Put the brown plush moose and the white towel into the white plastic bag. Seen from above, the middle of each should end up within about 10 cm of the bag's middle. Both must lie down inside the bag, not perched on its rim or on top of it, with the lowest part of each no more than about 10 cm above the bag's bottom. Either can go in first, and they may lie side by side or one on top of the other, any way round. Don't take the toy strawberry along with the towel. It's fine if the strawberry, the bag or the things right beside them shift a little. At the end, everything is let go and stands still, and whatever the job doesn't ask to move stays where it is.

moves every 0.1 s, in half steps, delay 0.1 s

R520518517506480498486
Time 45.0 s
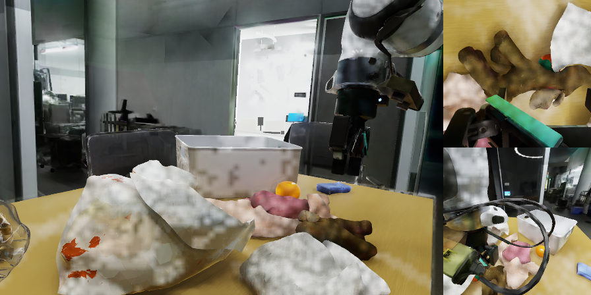C508 R563536388490598485434482427087e629444297

R544534536514460496486
R561550552517444495476
R568560558520438496486
R561566552518440497480
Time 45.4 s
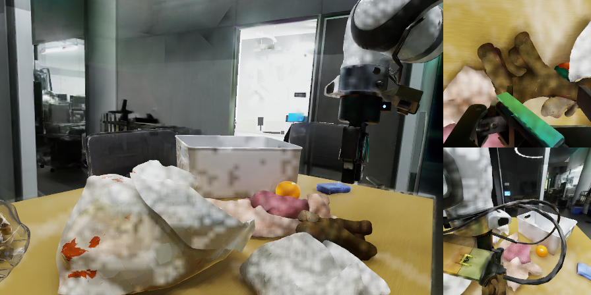C508 R570540393495599489448488415067e629444298

R552568545518442497490
R539572535516450497493
R529576527514458498500
R518554516511472500500
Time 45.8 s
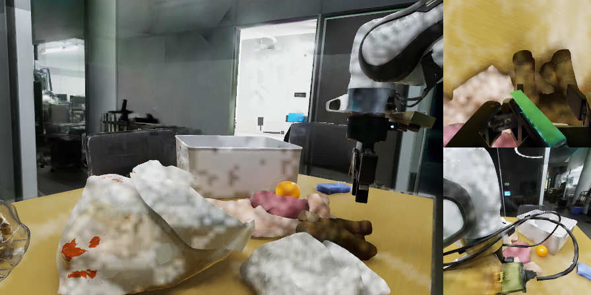C508 R577550399500600497472497404052e629443301

R510534509506482499500
R505514507504490500500
R504504509503494503500
R503502507503494503500
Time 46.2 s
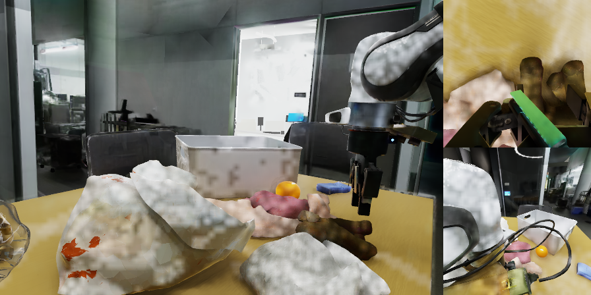C508 R579555400501600499480499402052e628443302

R503502507503496503500
R504502505
hold
hold
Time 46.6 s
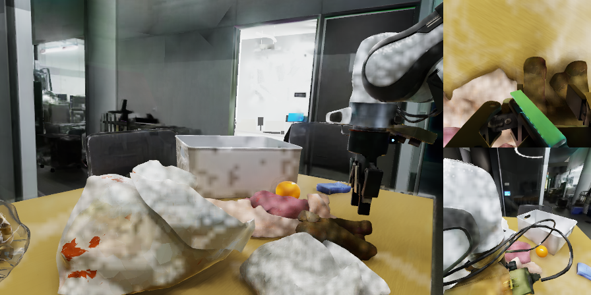C508 R579555401500600500482500402052e629443302

hold
hold
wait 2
R500522500
R502544499
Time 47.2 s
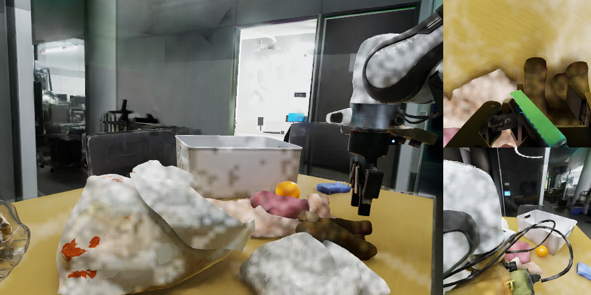C508 R579556401500600500482500402052e629443303

R502560499
R504568500
R503558503
R504548505
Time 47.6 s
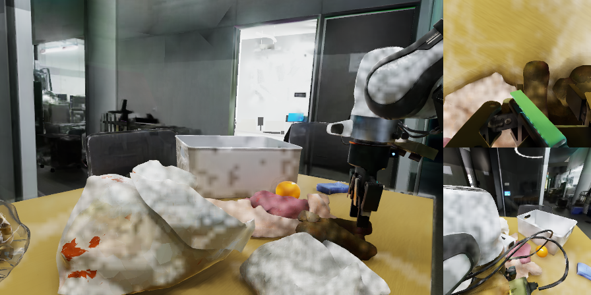C508 R579562400498600501482501402052e628442305

R502532506498500496460
R502520506498500496460
R502512506498500496460
R502506506498500496461
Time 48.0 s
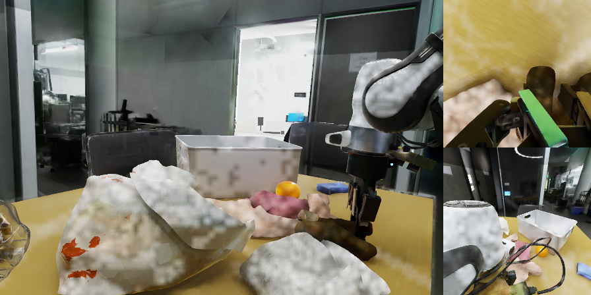C508 R579567400499600501482501402033e625440308

R502504506498500496471
R502504504498500496480
R502504504498500496480
R502504504499500498480
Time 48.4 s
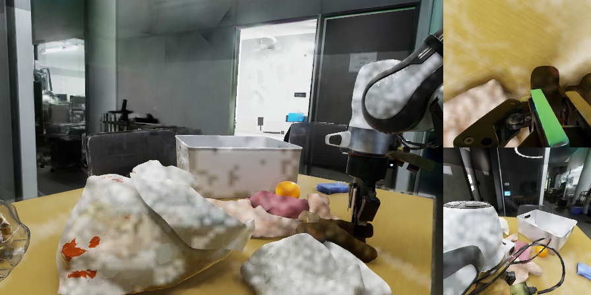C508 R579567400499600501482501402020e624440309

R502502504
R502502504
hold
hold
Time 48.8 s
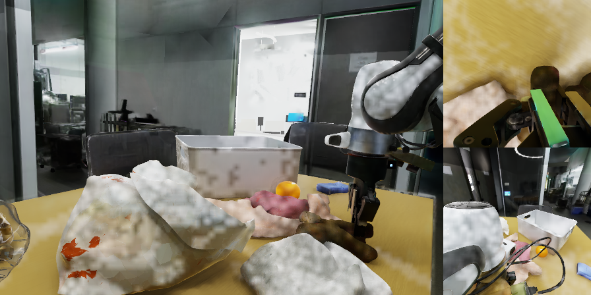C508 R579568401500600501482500402020e624440309

R498474501
R497448499
R492408497499502498490
R485374491
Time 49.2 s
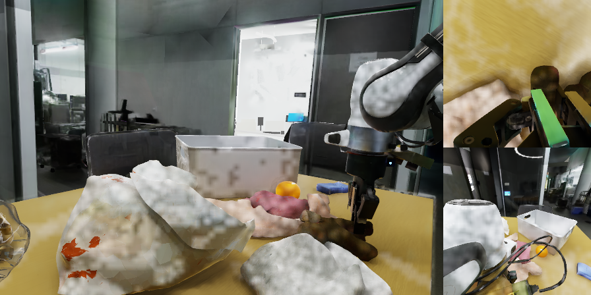C508 R580566402501600501483501402019e624440309

R467354484499506503490
R450348474498512505490
R418370461499516507490
R394394450498518505490
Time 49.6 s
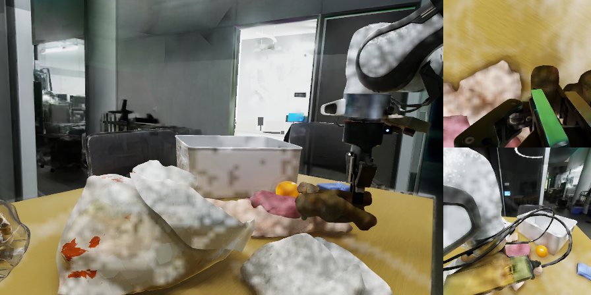C508 R576548403502600501482502402019e628442303

R373418443497520503490
R366432440494522502490
R362438442494522502490
R364440445494524501490
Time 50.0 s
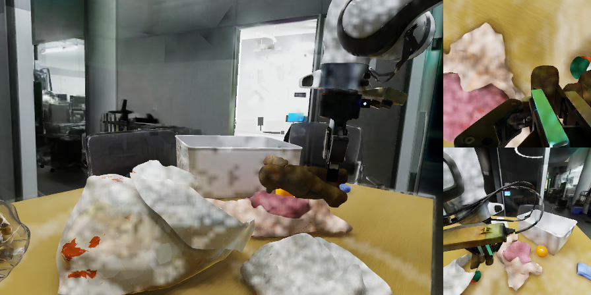C508 R558537397500600503475503403018e628443302

R363442450494524501490
R363442450493524499490
R403456461491518499490
R444470472491514499490
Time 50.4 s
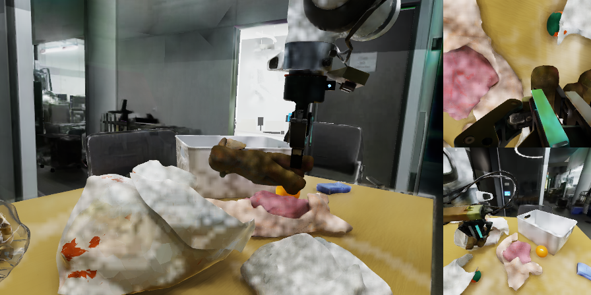C508 R538530392500600504467503406018e623440306

R479480481491510499490
R495484483494508501490
R498482479494508501490
R498482479494508501490
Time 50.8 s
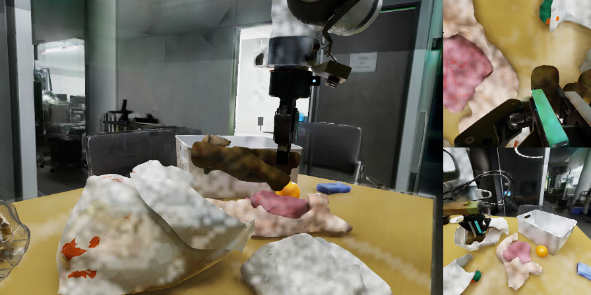C508 R534529391501600503464503407018e619439309

R498482481494506502490
R498488486
R500492489
R501496493
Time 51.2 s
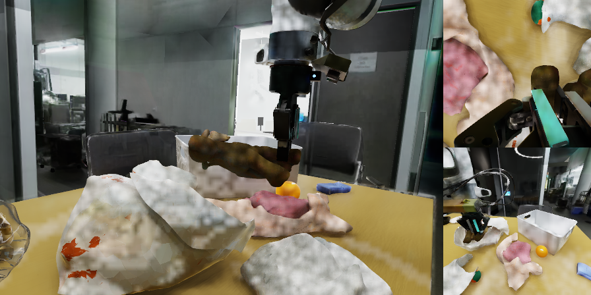C508 R533527389500600500462500408018e619439309

R502500495
hold
R501504497
R501504497
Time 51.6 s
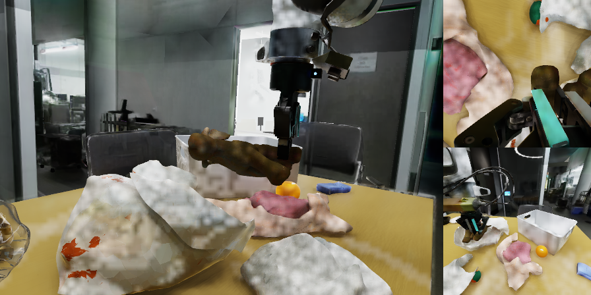C508 R533526389500600500461500408018e620439308

R501504497
R501504497
R501504497
hold
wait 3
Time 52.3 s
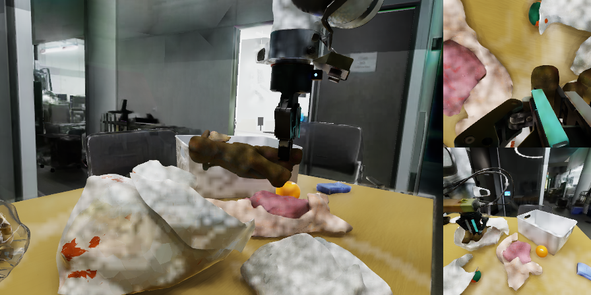C508 R533527388500600500462500408018e619439309

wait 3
R484514524501488482490
R469526544500476465490
R454538565500464450490
R442544583498458440490
R436548595495456437490
R436548599494456435490
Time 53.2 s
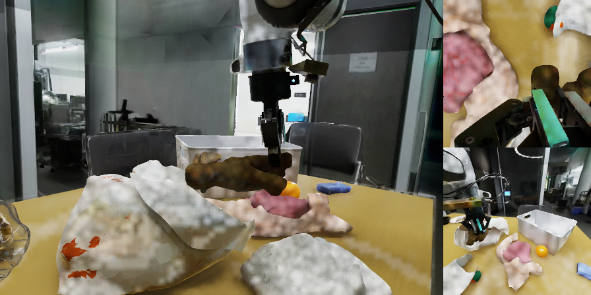C508 R529531393519598503476508403018e607437317

R430550584492464440490
R422550568491470447490
R408554535487482460490
R400558510487490471490
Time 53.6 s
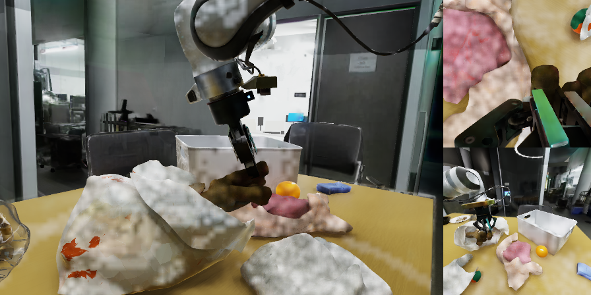C508 R520539400542590506494509401018e585439332

R399560498489496485490
R402562490490502496490
R408562487492506512490
R411562490494508527490
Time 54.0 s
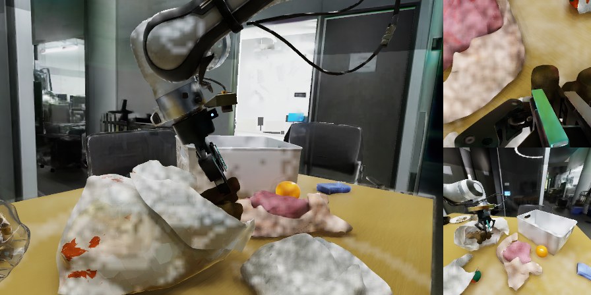C508 R505548397547588503498505400017e571444340

R416560497499508538490
R426558499500508541490
R442554501503506538490
R453552503504506535490
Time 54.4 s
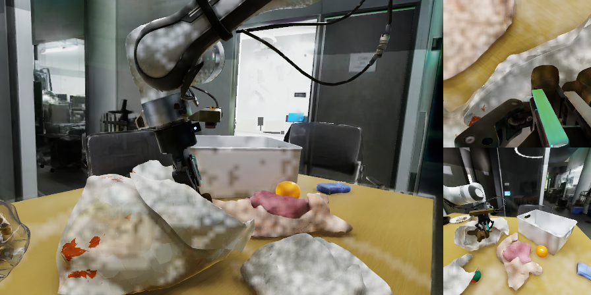C508 R491556395530595501494503400017e568446341

R460544504506504534490
R464538502508504534490
R482526503505504522522
R498518501503502512522
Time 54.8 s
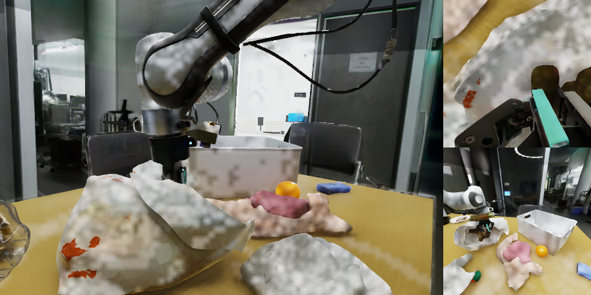C508 R483562395513599504492505400017e569446341

R505510502501502506522
R508508503500502504513
R509508505
R509508505
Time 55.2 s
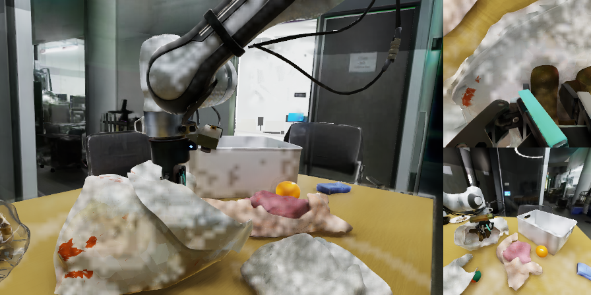C508 R482563395510599504491505401040e570445340

R509508505
R505506502
hold
hold
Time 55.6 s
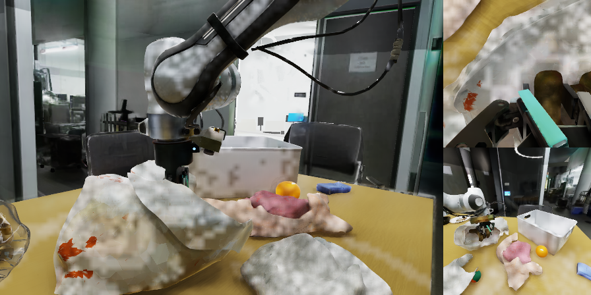C508 R483564396509599504490505401040e571445341

hold
hold
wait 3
R507466501498502501500
R514432503497506503500
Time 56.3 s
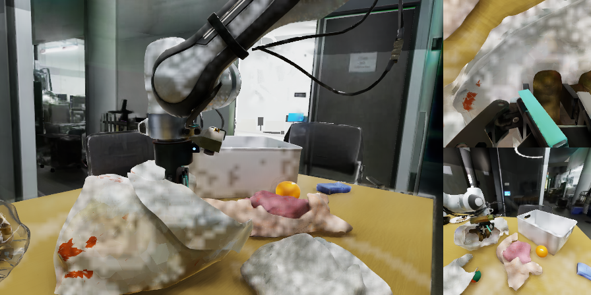C508 R483564396509600504490505401040e571444340

R531410496492512506500
R547402488485516506500
R577430471475528508507
R601460457465538510507
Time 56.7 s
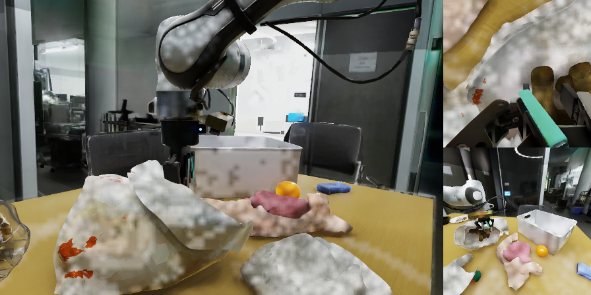C508 R485553395504600499481500402040e577442337

R622488446459548511511
R633502439455552513505
R634506432454554513509
R634504427452554516505
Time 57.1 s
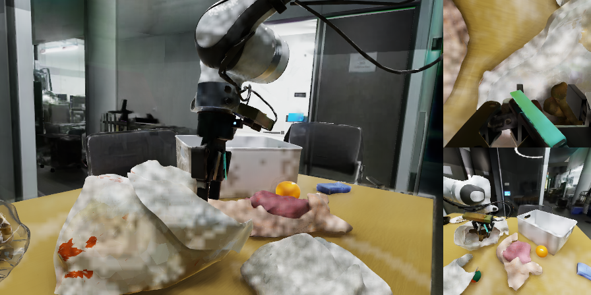C508 R500551389493598479457479412052e589438331

R629502425452554516511
R624500423453554518506
R603506419459546515507
R581514415465540515500
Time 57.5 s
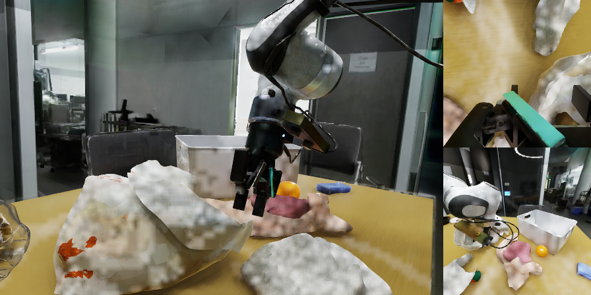C508 R519553380476589462436456437063e600436324

R554524412472530512500
R534532412476524510500
R518522440486514508500
R507510471494506507500
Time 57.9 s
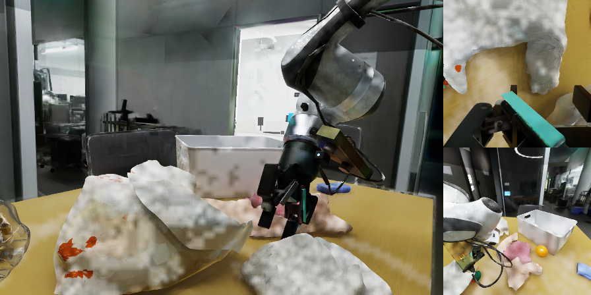C508 R528558367465581453429444457065e608436318

R499496494
R495490504
R494488507
R494490507
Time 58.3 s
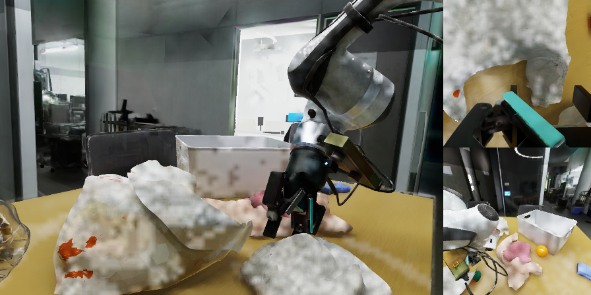C508 R529560364463580453429443459065e609436317

R495492504
R494494502
R496496500
R495498498
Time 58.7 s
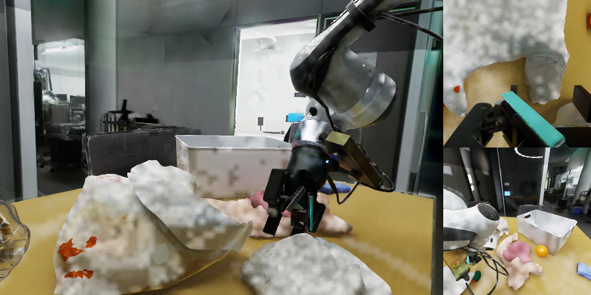C508 R529559365462580453430442459065e610436316

R496498500
hold
hold
hold
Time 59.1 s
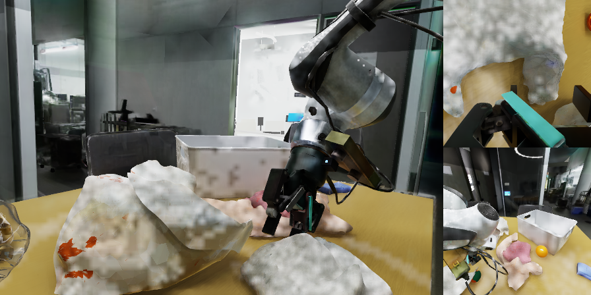C508 R528559365462579453430442458065e610436317

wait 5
R491522489
R481540476
R476556469
R478566464
